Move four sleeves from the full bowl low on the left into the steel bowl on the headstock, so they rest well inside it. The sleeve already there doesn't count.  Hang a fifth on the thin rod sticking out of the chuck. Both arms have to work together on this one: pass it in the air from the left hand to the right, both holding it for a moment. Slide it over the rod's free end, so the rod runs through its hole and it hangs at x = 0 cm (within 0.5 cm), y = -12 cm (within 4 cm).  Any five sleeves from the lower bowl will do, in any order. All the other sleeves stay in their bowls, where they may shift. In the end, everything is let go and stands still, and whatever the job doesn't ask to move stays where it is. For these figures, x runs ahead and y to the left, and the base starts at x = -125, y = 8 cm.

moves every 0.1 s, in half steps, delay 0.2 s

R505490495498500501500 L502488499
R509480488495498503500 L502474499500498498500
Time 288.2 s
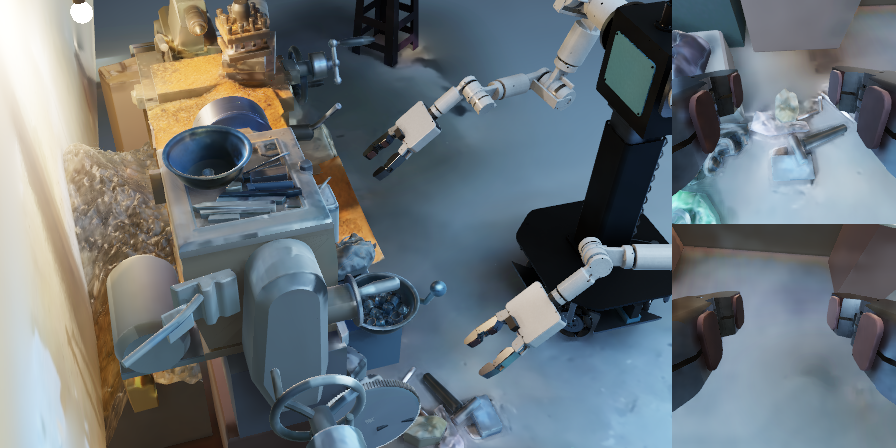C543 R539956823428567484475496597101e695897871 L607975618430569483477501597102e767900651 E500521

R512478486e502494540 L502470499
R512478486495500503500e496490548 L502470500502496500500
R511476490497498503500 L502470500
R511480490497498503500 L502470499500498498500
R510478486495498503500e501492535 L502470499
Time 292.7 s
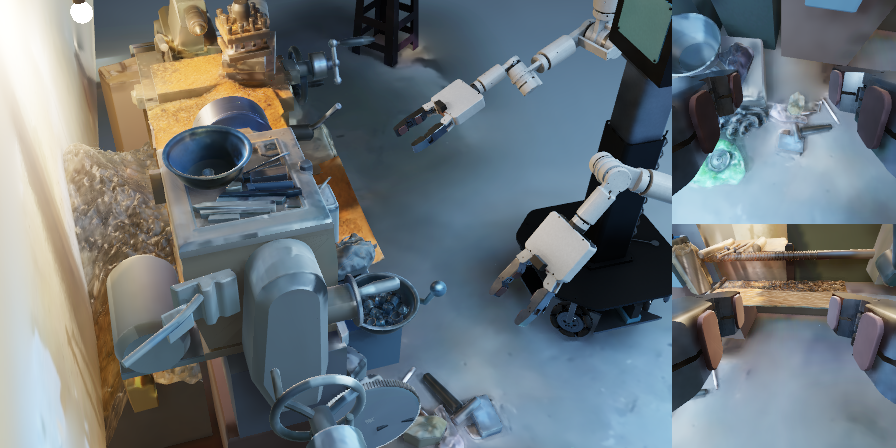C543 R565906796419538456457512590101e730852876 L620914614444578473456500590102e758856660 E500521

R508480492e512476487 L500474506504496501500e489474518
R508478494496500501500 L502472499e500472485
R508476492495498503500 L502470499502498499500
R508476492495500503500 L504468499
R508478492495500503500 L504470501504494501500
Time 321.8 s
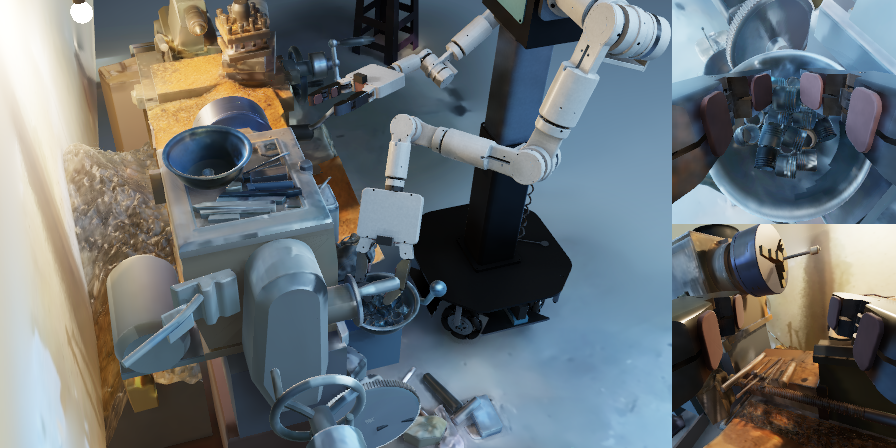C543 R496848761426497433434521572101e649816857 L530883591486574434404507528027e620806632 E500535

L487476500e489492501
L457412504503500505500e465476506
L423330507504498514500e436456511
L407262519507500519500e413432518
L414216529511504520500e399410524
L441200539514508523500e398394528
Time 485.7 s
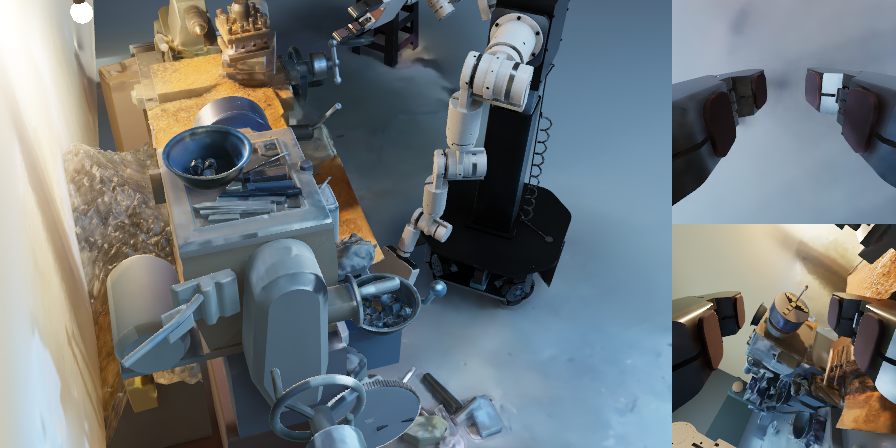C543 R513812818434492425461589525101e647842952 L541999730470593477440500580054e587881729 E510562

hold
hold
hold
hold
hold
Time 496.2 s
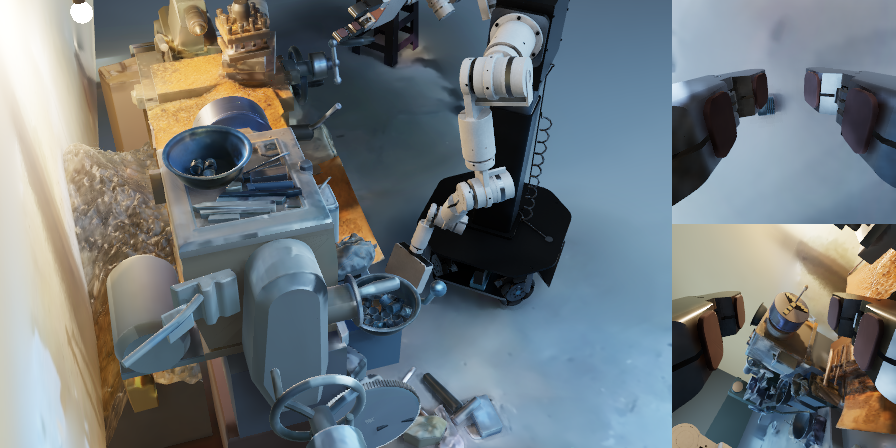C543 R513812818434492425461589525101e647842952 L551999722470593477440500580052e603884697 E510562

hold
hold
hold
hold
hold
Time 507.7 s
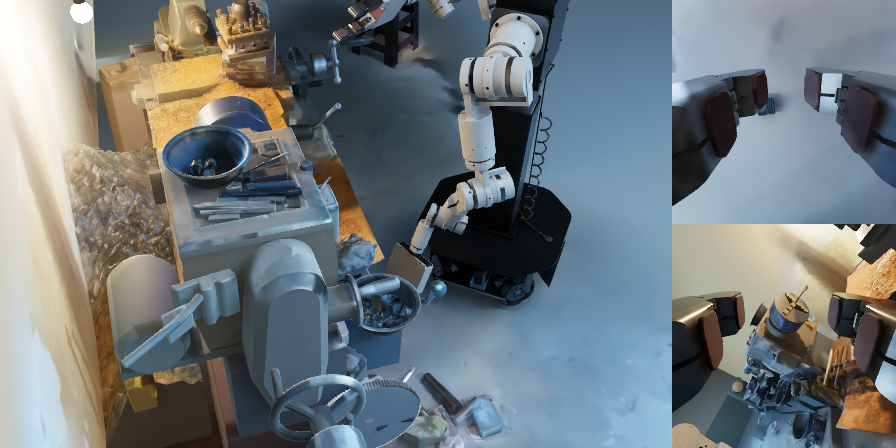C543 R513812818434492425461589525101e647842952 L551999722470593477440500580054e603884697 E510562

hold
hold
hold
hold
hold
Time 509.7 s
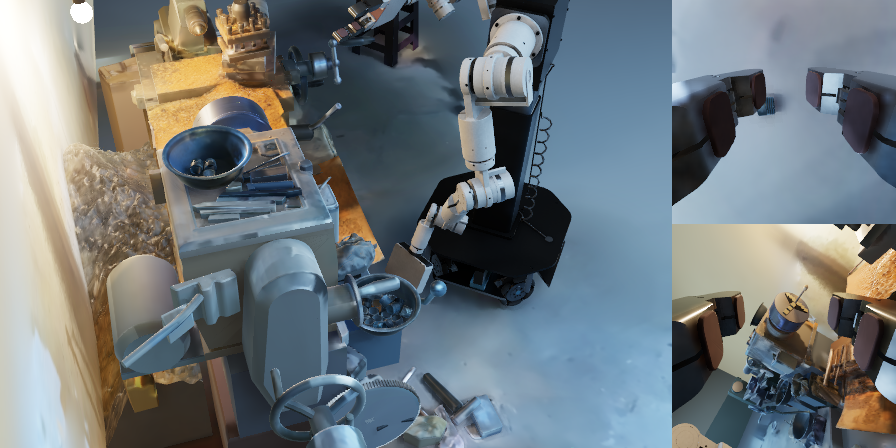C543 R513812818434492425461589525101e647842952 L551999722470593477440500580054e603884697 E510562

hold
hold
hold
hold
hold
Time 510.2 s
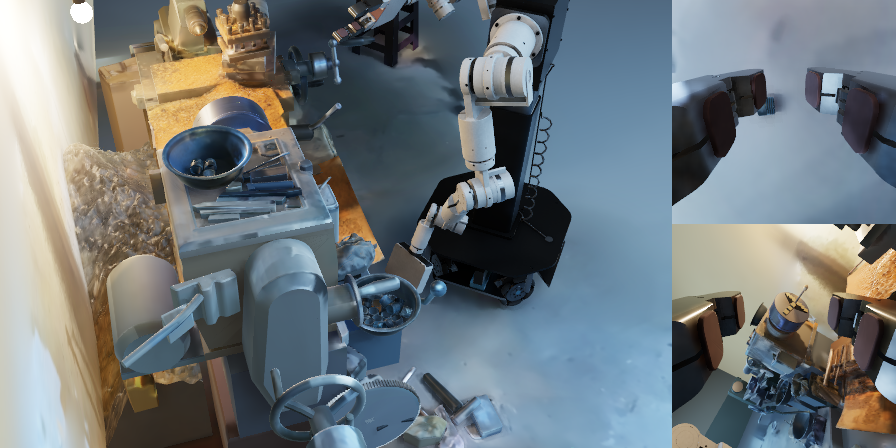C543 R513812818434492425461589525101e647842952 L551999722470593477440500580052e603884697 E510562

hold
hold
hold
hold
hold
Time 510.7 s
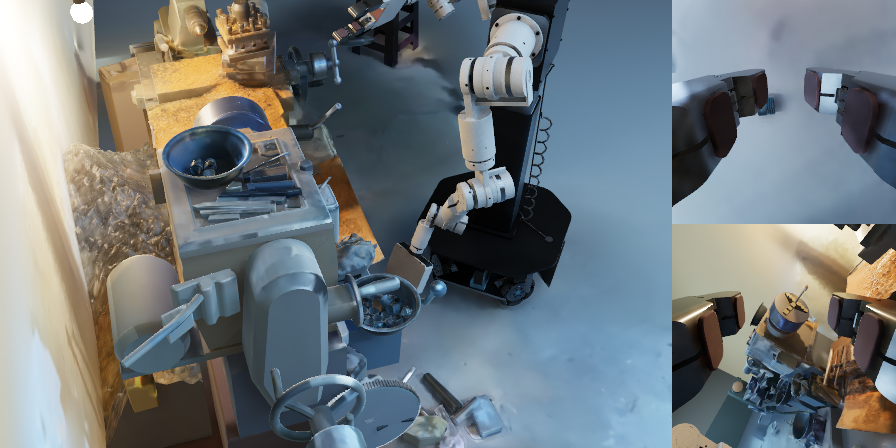C543 R513812818434492425461589525101e647842952 L551999722470593477440500580051e603884697 E510562

hold
hold
hold
hold
hold
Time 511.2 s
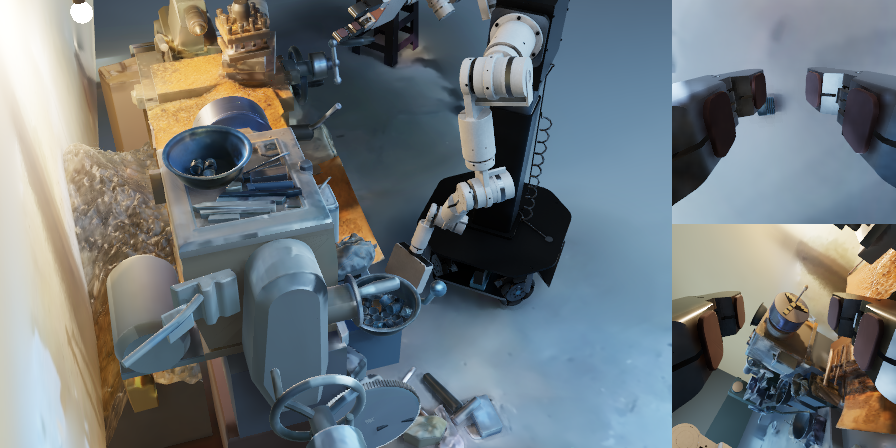C543 R513812818434492425461589525101e647842952 L551999722470593477440500580054e603884697 E510562

hold
hold
hold
hold
hold
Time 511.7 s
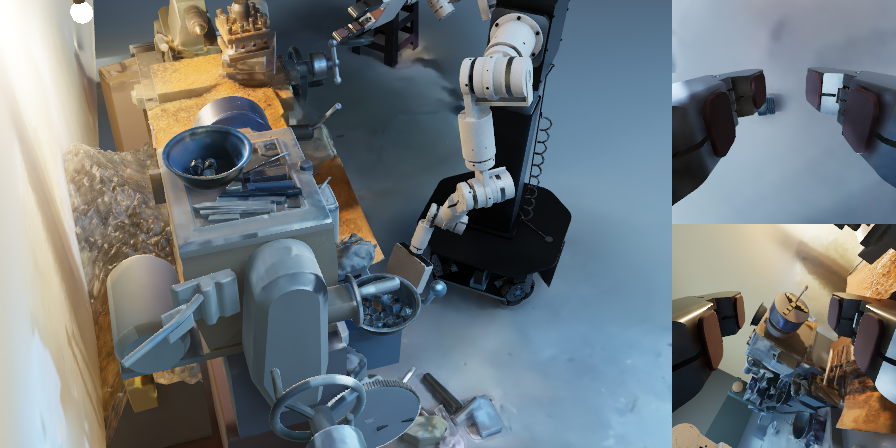C543 R513812818434492425461589525101e647842952 L551999722470593477440500580053e603884697 E510562

hold
hold
hold
hold
hold
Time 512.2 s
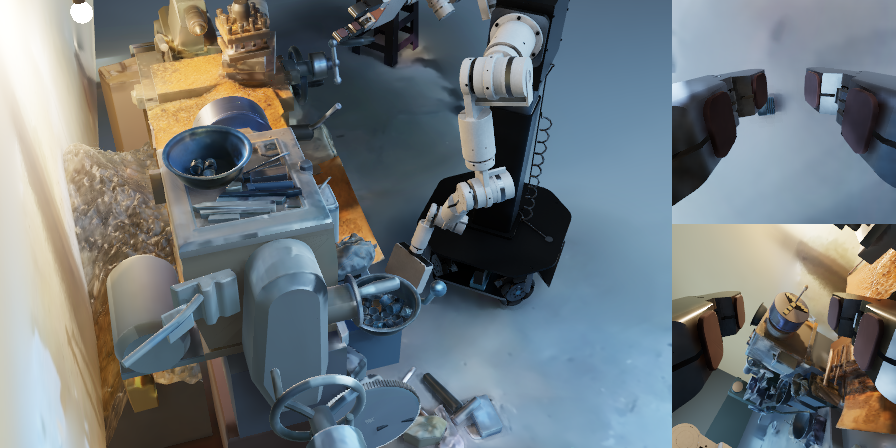C543 R513812818434492425461589525101e647842952 L551999722470593477440500580051e603884697 E510562

hold
hold
hold
hold
hold
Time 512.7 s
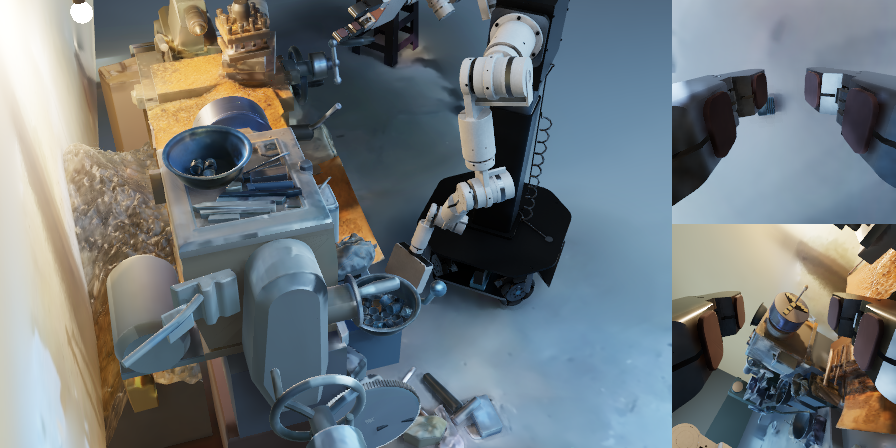C543 R513812818434492425461589525101e647842952 L551999722470593477440500580053e603884697 E510562

hold
hold
hold
hold
hold
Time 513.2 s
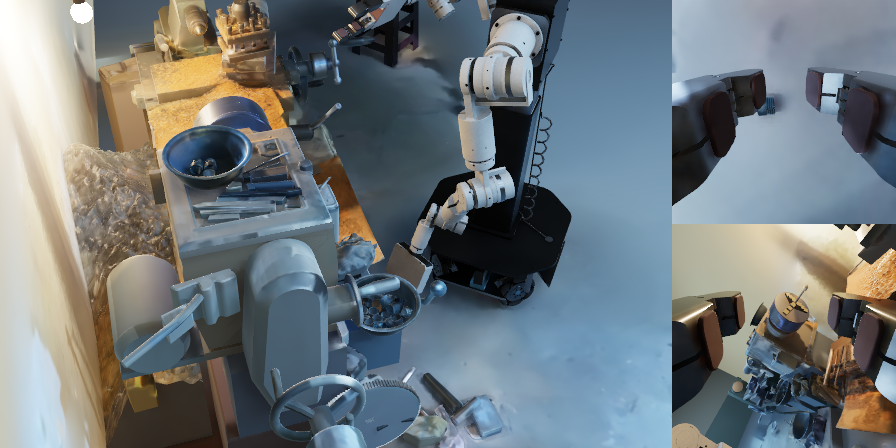C543 R513812818434492425461589525101e647842952 L551999722470593477440500580054e603884697 E510562

hold
hold
hold
hold
hold
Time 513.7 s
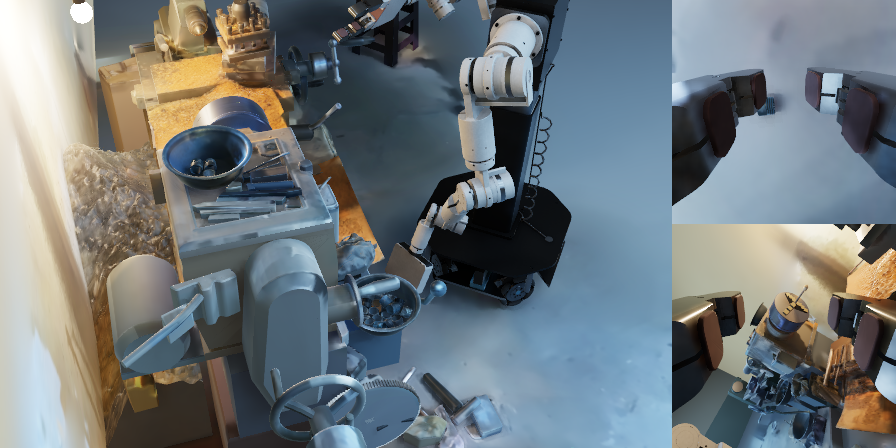C543 R513812818434492425461589525101e647842952 L551999722470593477440500580052e603884697 E510562

hold
hold
hold
L509508494500498500513
L516514490500496500510
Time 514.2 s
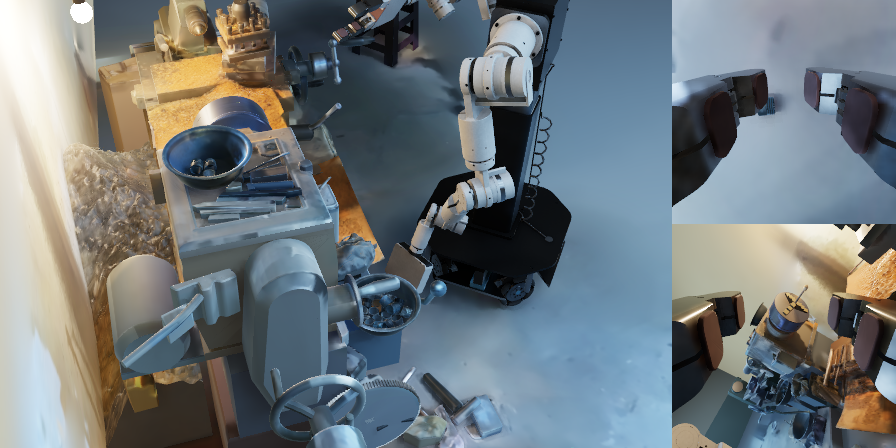C543 R513812818434492425461589525101e647842952 L551999722470593477440500580054e603884697 E510562

L514510492
L513510494500498500500
L513512494
L514512492500496500500
L511508495
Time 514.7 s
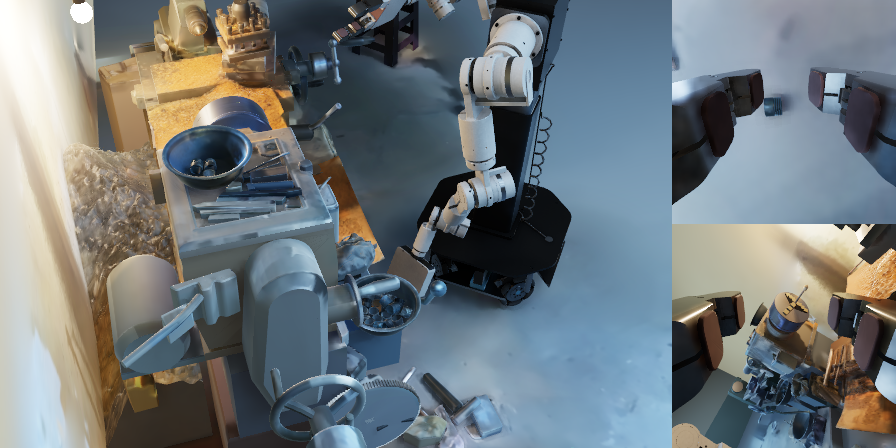C543 R513812818434492425461589525101e647842952 L553999719470593476438500578061e604885698 E510562

L508508498e519502507
L507510496e520502511
L511512495
L507510496500498500500
L506506498
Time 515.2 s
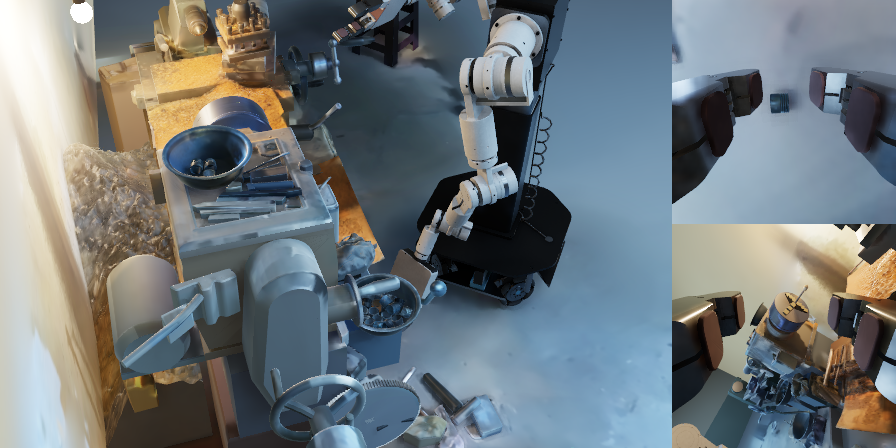C543 R513812818434492425461589525101e647842952 L555999718471593476437500578063e606885700 E510562

L504506499
L502508499
L502508499e510502516
L500508500e513502517
L504508499
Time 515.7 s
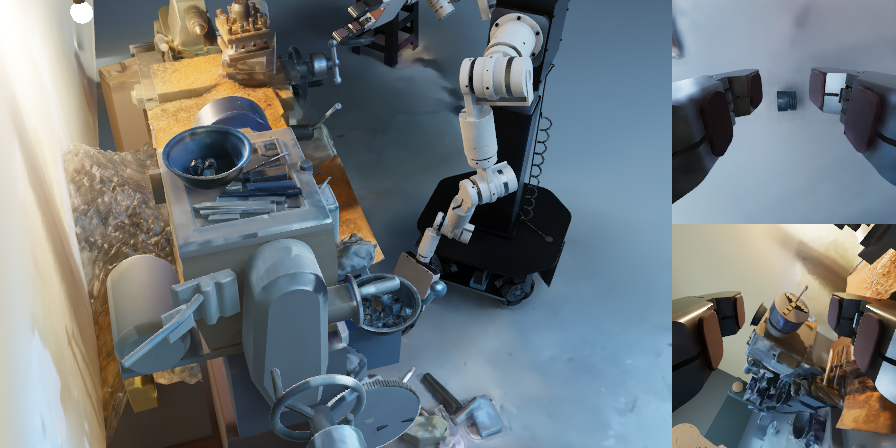C543 R513812818434492425461589525101e647842952 L556999718470592476436500577059e607885702 E510562

L502506499
L502506499
L500506500
L500506500
L501506502e508500514
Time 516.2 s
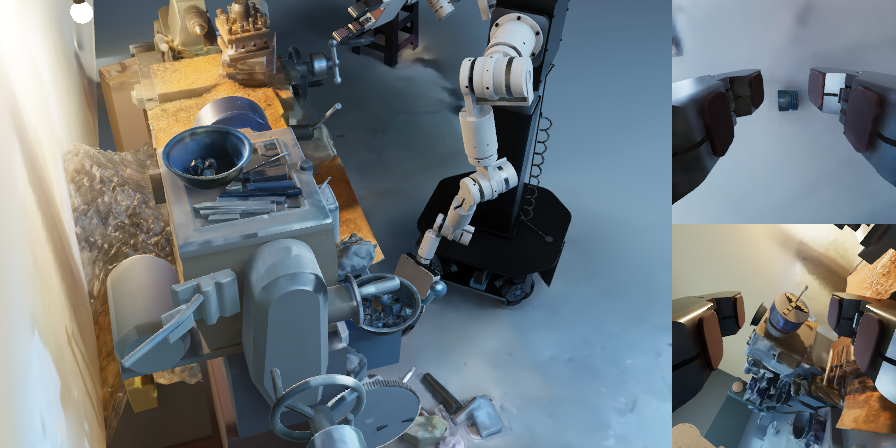C543 R513812818434492425461589525101e647842952 L557999717471593476436500577061e608885705 E510562

L501504502e510500516
L502506499
L500506500
L498504501
L500504500
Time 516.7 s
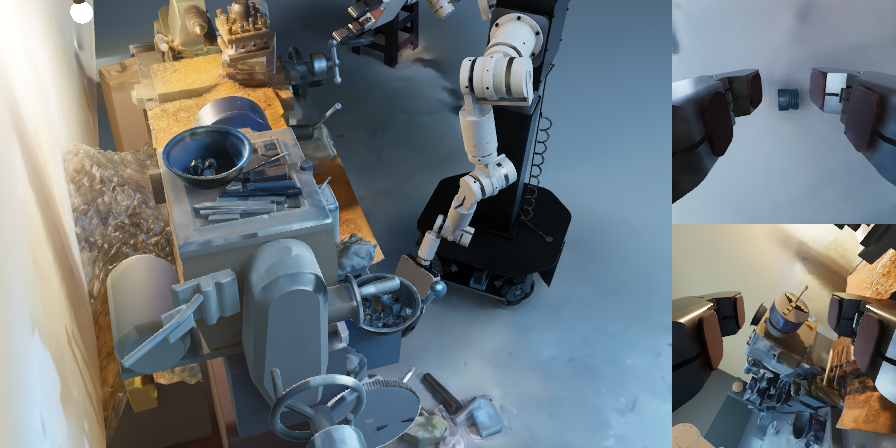C543 R513812818434492425461589525101e647842952 L557999717471593476436500577061e608885707 E510562

L500506500
L499506502
hold
Le510500506
Le511500503
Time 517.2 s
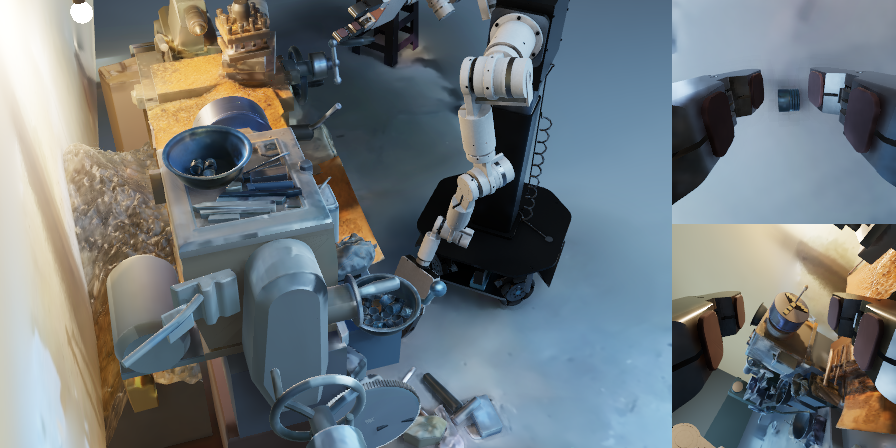C543 R513812818434492425461589525101e647842952 L557999717471593476436500577061e607885709 E510562

hold
hold
hold
hold
hold
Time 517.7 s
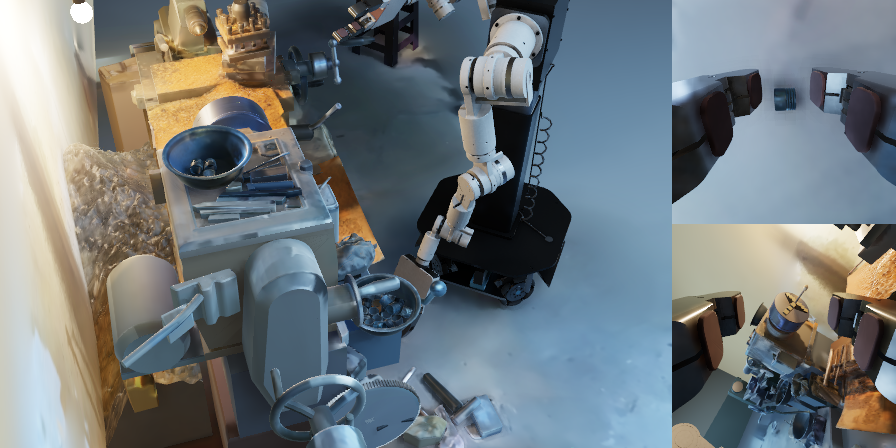C543 R513812818434492425461589525101e647842952 L556999718471593476436500577062e607885710 E510562

hold
hold
hold
hold
hold
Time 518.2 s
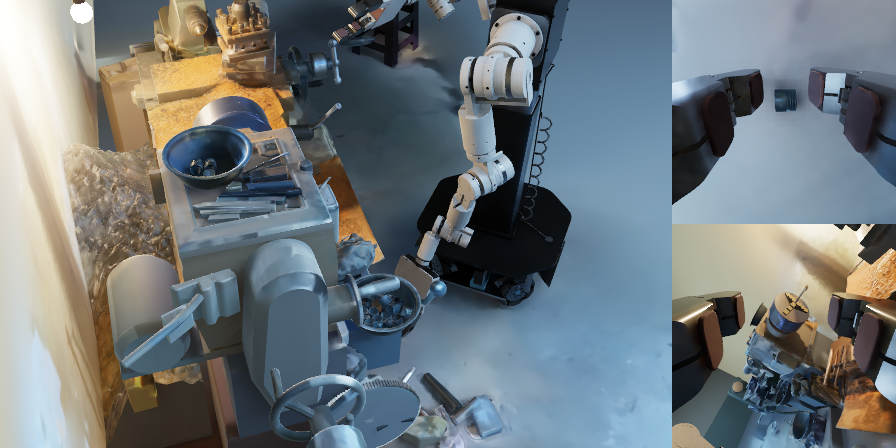C543 R513812818434492425461589525101e647842952 L556999718471593476436500577060e607885710 E510562

hold
hold
hold
hold
hold
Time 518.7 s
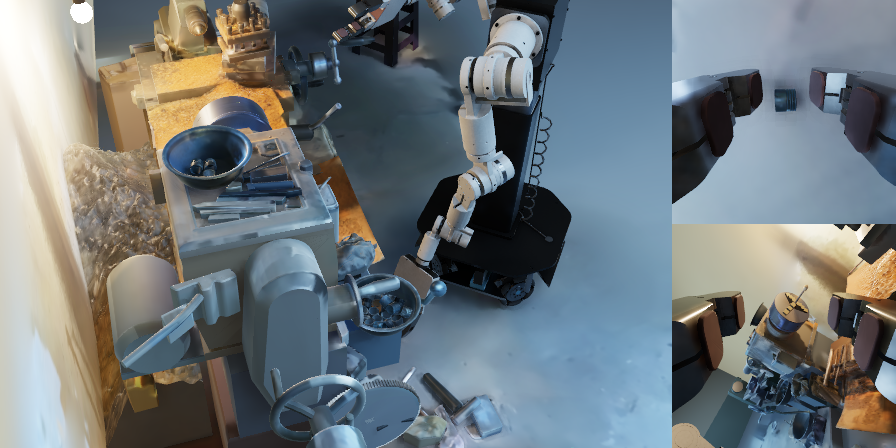C543 R513812818434492425461589525101e647842952 L556999718471593476436500577063e607885710 E510562

hold
hold
hold
hold
hold
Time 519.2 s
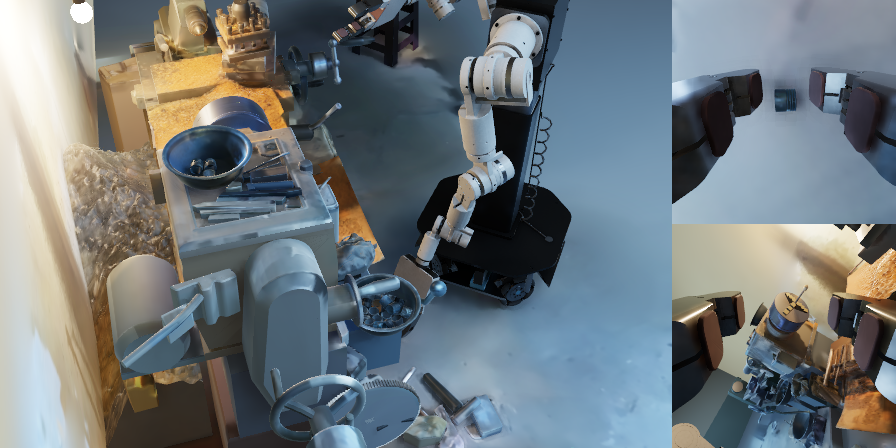C543 R513812818434492425461589525101e647842952 L556999718471593476436500577061e607885710 E510562

hold
hold
hold
hold
hold
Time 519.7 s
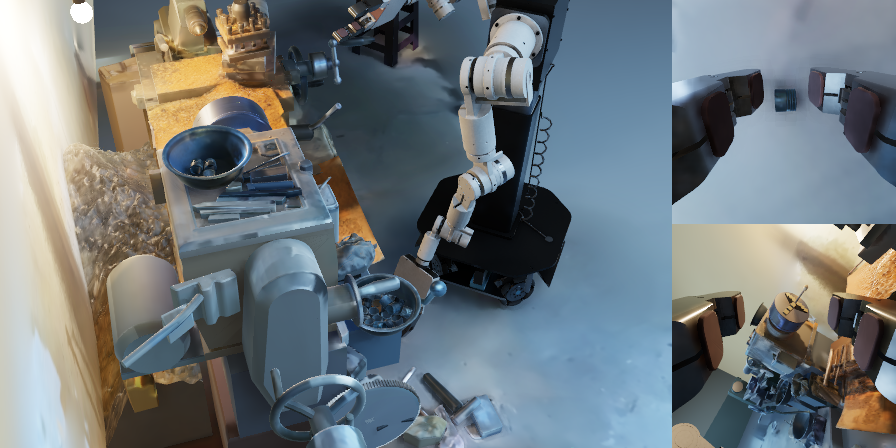C543 R513812818434492425461589525101e647842952 L556999718471593476436500577061e607885710 E510562

hold
hold
hold
hold
hold
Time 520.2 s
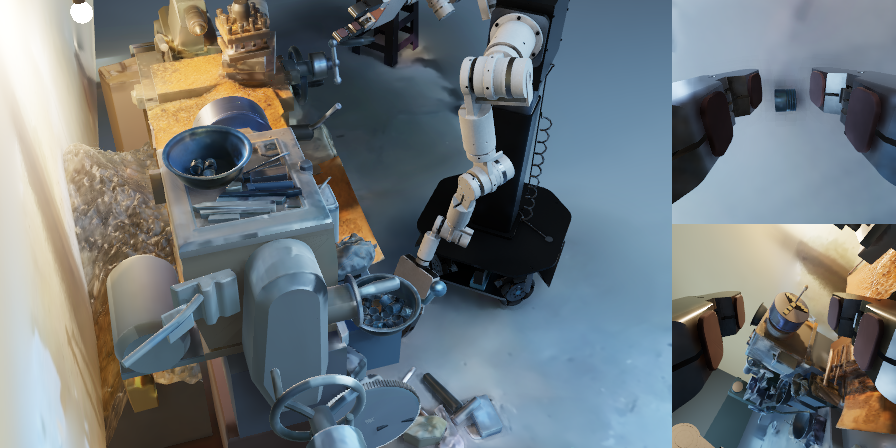C543 R513812818434492425461589525101e647842952 L556999718471593476436500577060e607885710 E510562

hold
hold
hold
hold
hold
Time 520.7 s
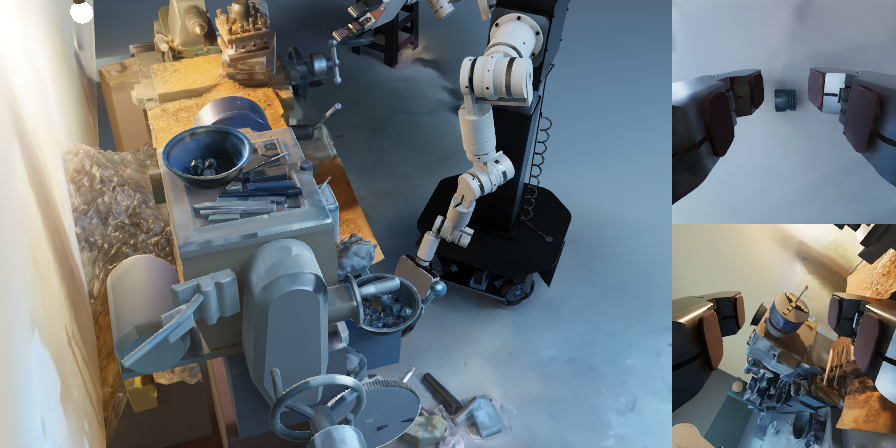C543 R513812818434492425461589525101e647842952 L556999718471593476436500577061e607885710 E510562

hold
hold
hold
hold
hold
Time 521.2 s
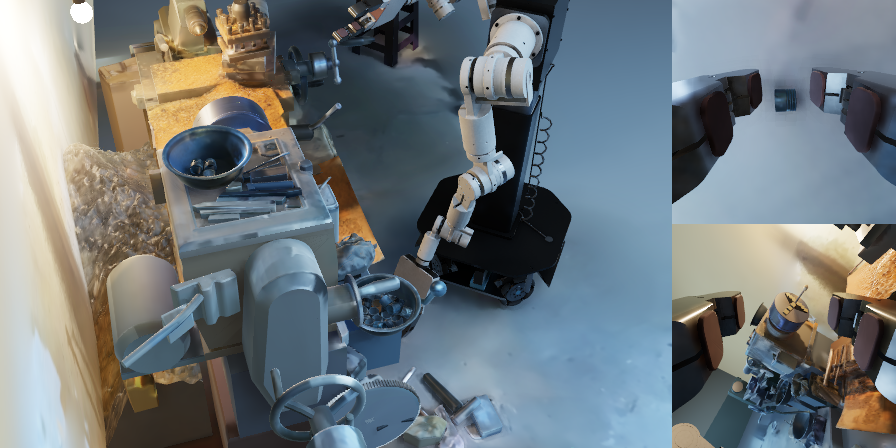C543 R513812818434492425461589525101e647842952 L556999718471593476436500577062e607885710 E510562

hold
hold
hold
hold
hold
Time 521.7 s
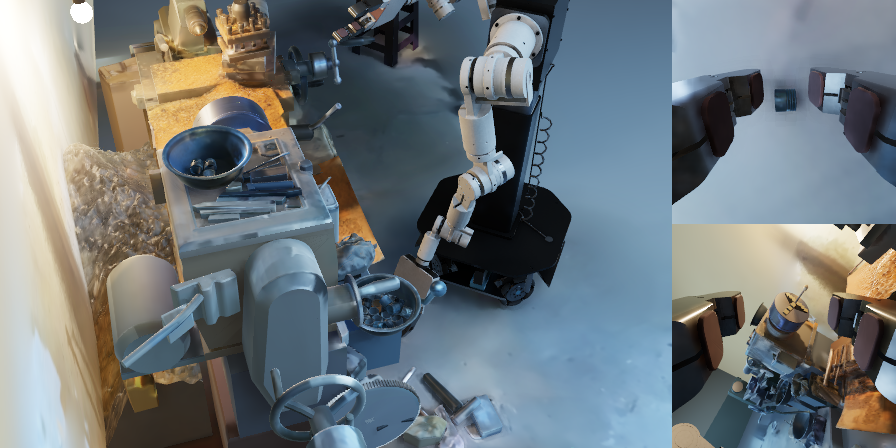C543 R513812818434492425461589525101e647842952 L556999718471593476436500577060e607885710 E510562

hold
hold
hold
hold
hold
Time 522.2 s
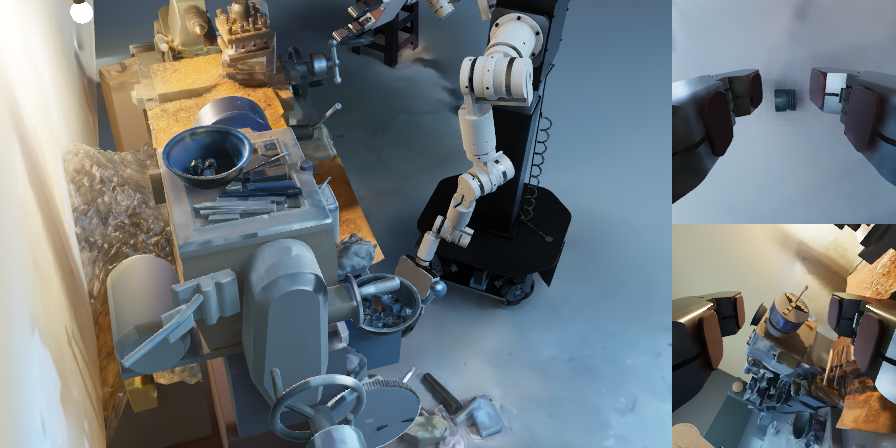C543 R513812818434492425461589525101e647842952 L556999718471593476436500577063e607885710 E510562

hold
hold
hold
hold
hold
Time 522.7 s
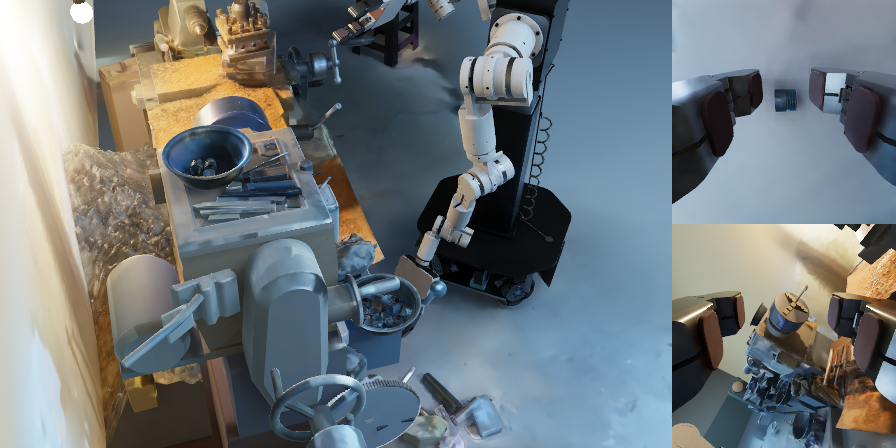C543 R513812818434492425461589525101e647842952 L556999718471593476436500577060e607885710 E510562

hold
hold
hold
hold
hold
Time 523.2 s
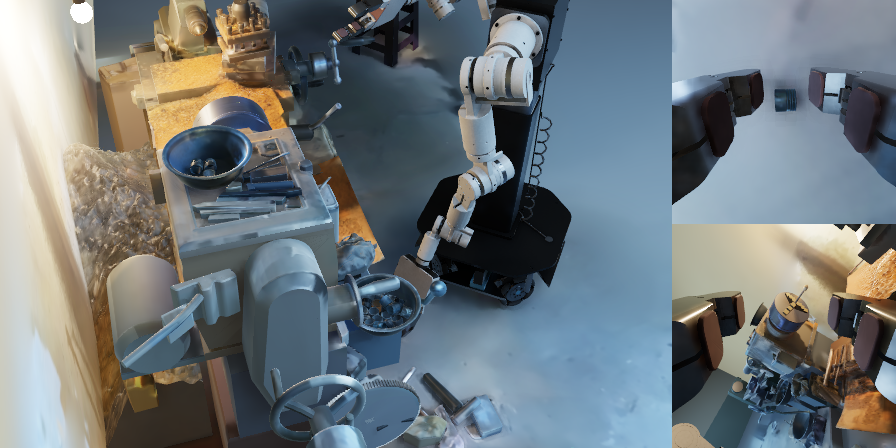C543 R513812818434492425461589525101e647842952 L556999718471593476436500577062e607885710 E510562

hold
hold
hold
hold
hold
